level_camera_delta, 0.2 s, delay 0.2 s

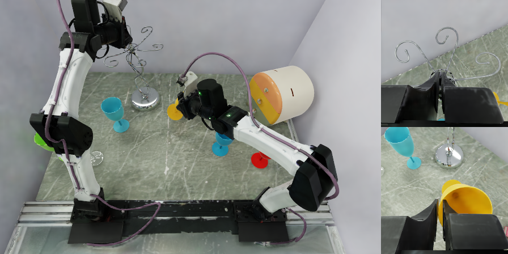R -17 609 459, -67 40 62, 68 -1 74, 6. L -210 485 676, 42 35 84, 90 0 -44, 4. Camera 854, 3 86 52, 100 -4 0

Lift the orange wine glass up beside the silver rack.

R485466465520503523494 L572484456500538494496
